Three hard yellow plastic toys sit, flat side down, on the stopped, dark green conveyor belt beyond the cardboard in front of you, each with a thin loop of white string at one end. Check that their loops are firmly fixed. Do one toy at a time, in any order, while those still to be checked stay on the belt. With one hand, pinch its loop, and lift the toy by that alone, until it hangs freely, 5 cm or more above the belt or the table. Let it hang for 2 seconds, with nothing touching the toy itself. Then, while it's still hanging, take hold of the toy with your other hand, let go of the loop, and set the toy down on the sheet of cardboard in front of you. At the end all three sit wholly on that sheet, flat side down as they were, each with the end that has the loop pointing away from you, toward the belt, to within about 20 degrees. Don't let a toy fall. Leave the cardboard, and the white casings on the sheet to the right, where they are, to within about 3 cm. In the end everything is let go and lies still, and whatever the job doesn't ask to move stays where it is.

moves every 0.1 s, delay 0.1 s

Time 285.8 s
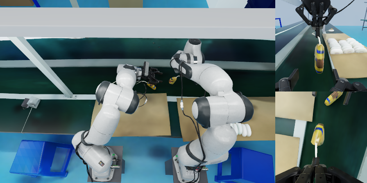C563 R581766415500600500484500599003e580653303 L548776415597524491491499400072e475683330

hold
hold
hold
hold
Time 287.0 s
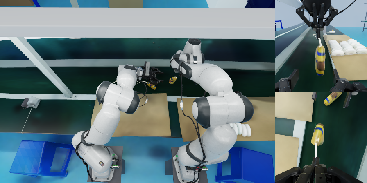C563 R581766415500600501485499599003e580653303 L551776416597522492492501400072e475684330

L539516485504492502500
L538514488503494502500
L533512491501495503500
L522509495501497503500
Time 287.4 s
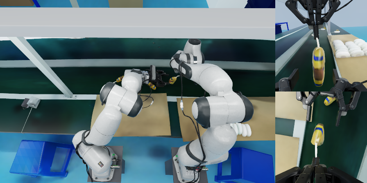C563 R581766415500600501485499599003e580653303 L563779413598521499498504400072e479684328

L514507499500498503500
L507506502
L503505503
L502505503
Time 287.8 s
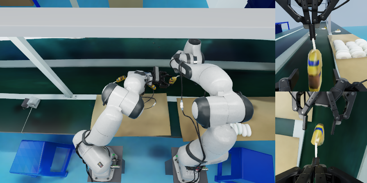C563 R581766415500600501485499599003e580653303 L568780412598521500499504400072e481684327

L501505502
L501504502
L501504502
L501503501
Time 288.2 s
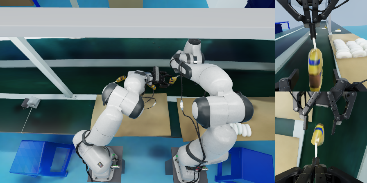C563 R581766415500600501485499599003e580653303 L567781412598522501500504400072e481684327

L502502500
L502501499
hold
hold
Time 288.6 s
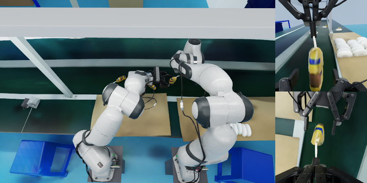C563 R581766415500600501485499599002e580653303 L568782412597523501500505400072e481684326

hold
hold
hold
hold
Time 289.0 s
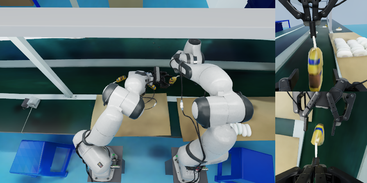C563 R581766415500600501485499599002e580653303 L568782412597523501500504400072e481684326

hold
L499500500501500500460
L500500500501500500460
L500500500501500500460
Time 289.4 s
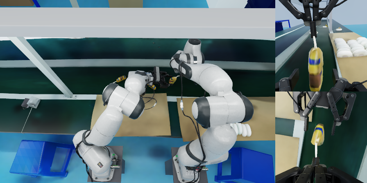C563 R581766415500600501485499599002e580653303 L568782412597523501500504400062e481684326

L500500500500500500460
L500500500500500500462
L500500500500500500470
L500500500500500500474
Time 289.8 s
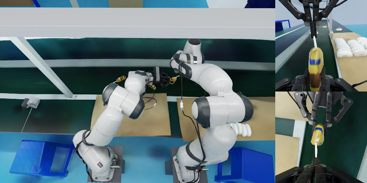C563 R581766415500600501485499599002e580653303 L568782412597523501500504400027e481684326

L501500500500500500474
R506500501500500501540 L501500500500500500474
R512500502500500501540
R530500505500500501540 L499500496496500502490
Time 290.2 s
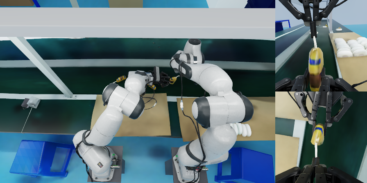C563 R581766415500600501485499599009e580653303 L568782412597523501500504400027e482684326

R545500508500500501529 L497500492492500504490
R559500511500500501516 L492500480480499510490
R566499514 L487500468470498517490
R555499515 L480497453460495526490
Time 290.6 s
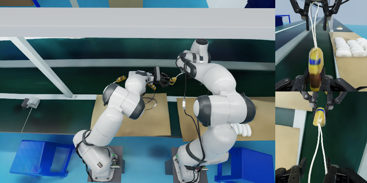C563 R594766415501600501486499599044e582654304 L568784411596528500502493400027e482683325

R541499514 L475492444455493531490
R520500511 L477488450466494524490
R505500508499499503500 L473489445467490528490
R498499505499499503500 L470495443468489530490
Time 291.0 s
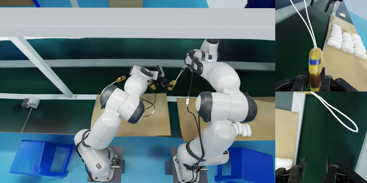C563 R609766418503600502486499599044e585655306 L565784401585552490515457411027e481676318

R496498504499499503500 L472498449473490527490
R496497503499499503500 L473496447475487530490
R496497503499500503500 L477496458483490522490
R495498502499500503500 L473497453482488527490
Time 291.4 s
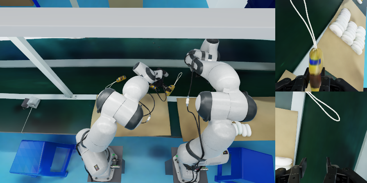C563 R609766418503600502485499599044e585655307 L560784390569571482540443428027e479669310

R496499502499500503500 L476497461486491521490
R498500501 L472498453486486527490
L470498448486483531490
L473497454490486526490
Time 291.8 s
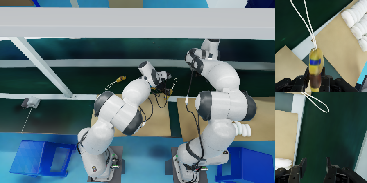C563 R608766419500600501485499599044e585656308 L555785381551583479564447444026e479665303

L472500449493483527490
L467506445494480530490
L462517438497475532490
L463524434500474530490
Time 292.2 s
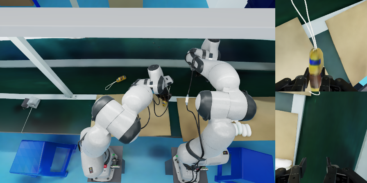C563 R608766419500600501485499599044e586656308 L549786368527594480587467464026e478661295

L465531438503474525490
L466535444504476521490
L470536458504480515490
L473536470504485511490
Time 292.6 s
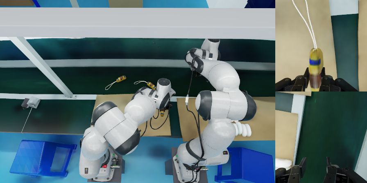C563 R608766419500600501485499599044e586656308 L544796352506599488599492490026e478659287

L478534485503491507490
L482533494502495505490
L488529497501498504490
L492525497
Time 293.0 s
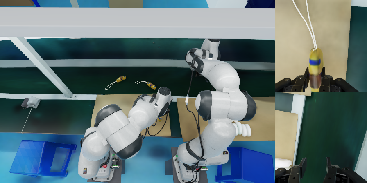C563 R608766419500600501485499599044e586656308 L539805347501600492600499501026e481661284

L493519497
L495515498
L496511498
L497509498
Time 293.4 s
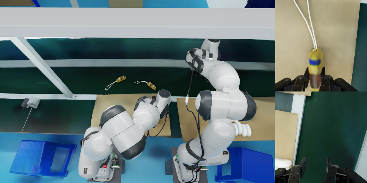C563 R608766419500600501485499599044e586656308 L538810347499600493600501503026e485663284

L497508498
L498507498
L498506499
L498505499499503500490
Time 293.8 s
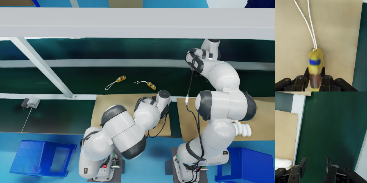C563 R608766419500600501485499599044e586656308 L538811347500600493600501504026e485663285

L498504499499503500490
L498504499498503500490
L497504498498503500490
L497504499
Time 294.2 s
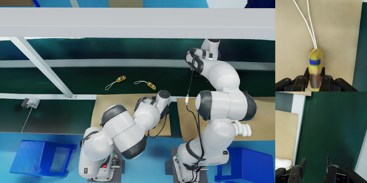C563 R608766419500600501485499599044e586656308 L538812347500600493600501503026e485664285

L498503499
L498502499
L499502499
L498502499
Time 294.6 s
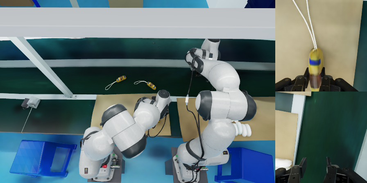C563 R608766419500600501485499599044e586656308 L538812347500600492600500502026e485664286

L499502499
L499502499
L499502499
L499502499
L499502499
L499502499
L499501500499501500522
L500501500499501500522
L500499500500501500522
L500498500500500500513
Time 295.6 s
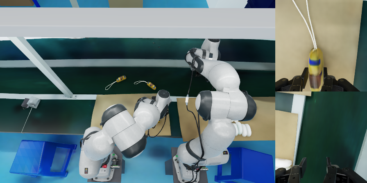C563 R608766419500600501485499599044e586656308 L538812347500600492600500502041e485664286

L500485499
L500473499
L499455499
L497439496
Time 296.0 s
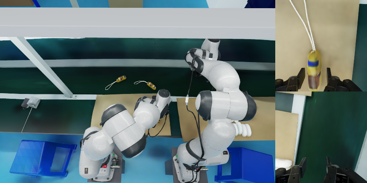C563 R608766419500600500485500599044e586656308 L539810349500600493600500501048e484663286

L492439501498503500500
L488446506497506500500
L479464525498514500500
L473480542499522500500
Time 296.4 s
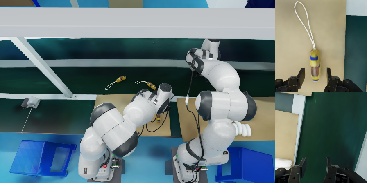C563 R608766419500600500485499599044e586656308 L539796352501600493600499497048e476658286

L467490561500532501500
L463495574501539501500
L464500582502544502500
L466505586502547503500
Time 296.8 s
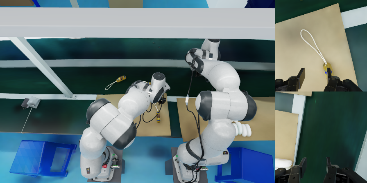C563 R608766419500600500485499599044e586656308 L531792370503600494594495467048e474658293

L468512586503548503500
L469516586503548504500
L470522586502548504500
L470525586502547504500
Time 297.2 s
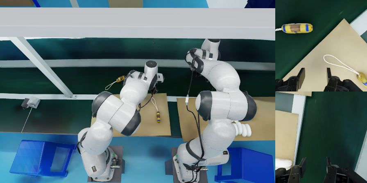C563 R608766419500600500485499599044e586656308 L521794396502600497568497427048e477665305

L471526585502546503500
L472526583502544503500
L478521569501537503500
L483516557500531503500
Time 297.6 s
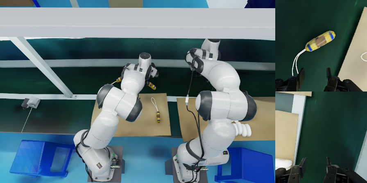C563 R608766419500600500485499599044e586656308 L512802421502600500529499404048e478676321

L491509537500521504500
L497504522500514504500
L500499510500508504500
L500497503499505504500
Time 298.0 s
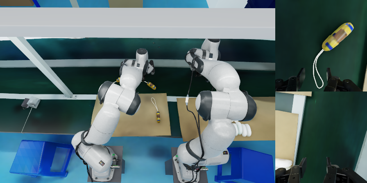C563 R608766419500600500485499599044e586656308 L508806433502600501508500400048e476685330

L499496500499503504500
L496496500499502504500
L496496500499502503500
L495497500499502503500
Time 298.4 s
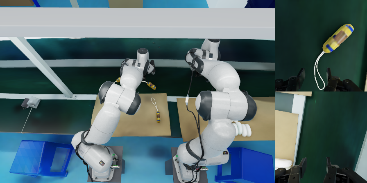C563 R608766419500600500485499599044e586656308 L509806433502600500506500400048e477686331

L496497500
L498498500
hold
hold
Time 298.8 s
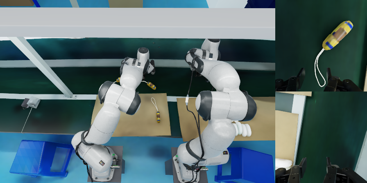C563 R608766419500600501485499599044e586656308 L508805433500600500504500400048e476686331

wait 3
L499505501501502500500
L498509503501505500500
L498520503501508500500
L498530504501511500500
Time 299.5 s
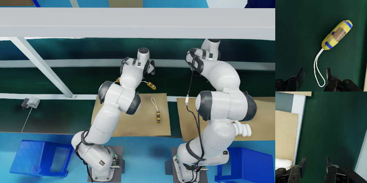C563 R608766419500600501485499599044e586656308 L508806433499600499503499400048e476686332

L499533505501509500500
L500532506502507500500
L501524507502505500500
L502517507502504499500
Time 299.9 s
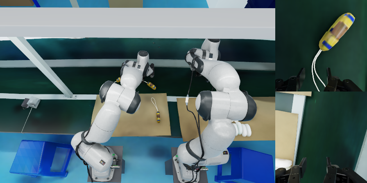C563 R608766419500600501485499599044e586656308 L507815433499600498496498400048e477690334

L502510506502503499500
L501506506502502499500
L501504505502502499500
L501503505502502499500
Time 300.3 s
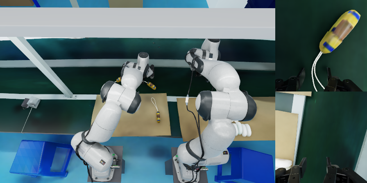C563 R608766419500600501485499599044e586656308 L507819433498600498496498400048e477693335

L501503504502502499500
L501503504502502499500
L501503504502502499500
L501503504502502499500
L501503504502502499500
L501503503
L501502502
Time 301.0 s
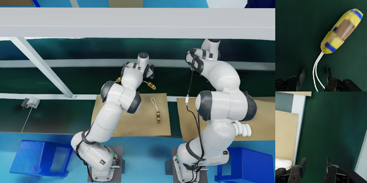C563 R608766419500600501485499599044e586656308 L507820434499600499495499400048e477693336

hold
hold
hold
hold
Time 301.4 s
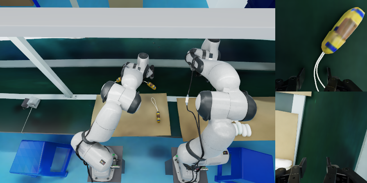C563 R608766419500600501485499599044e586656308 L507820434499600500494500400048e477693336

R496501500499500502527 L501499499500500499460
R493502500498501503527 L501499499500500499460
R482503499496501509526 L501499499500500499460
R472505499494502514513 L501500499500500499470
